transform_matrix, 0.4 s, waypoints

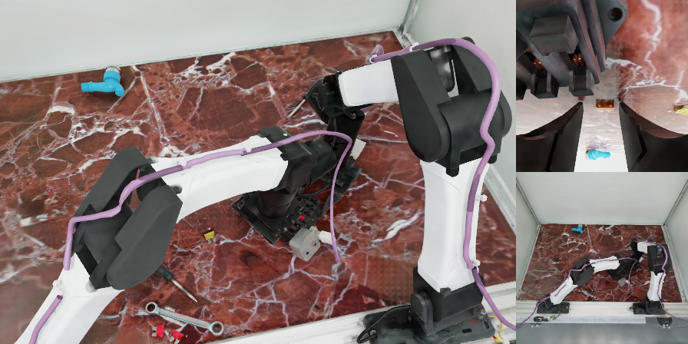R 266 -185 10, -26 25 -93, 69 72 0, 53. L 276 -66 12, 16 11 -98, -60 80 -1, 38. Camera -118 -3 724, 55 -11 -83, -19 -98 0
right matrix: -0.672 0.693 -0.260 0.266 0.648 0.721 0.246 -0.185 0.358 -0.003 -0.934 0.010; gripper: 0.053
left matrix: -0.782 -0.604 0.157 0.276 -0.594 0.797 0.107 -0.066 -0.190 -0.010 -0.982 0.012; gripper: 0.038

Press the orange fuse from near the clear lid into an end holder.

right matrix: -0.691 0.687 -0.224 0.274 0.669 0.726 0.161 -0.200 0.273 -0.038 -0.961 -0.014; gripper: 0.011
left matrix: -0.789 -0.610 0.072 0.268 -0.603 0.792 0.099 -0.059 -0.117 0.034 -0.993 0.024; gripper: 0.000
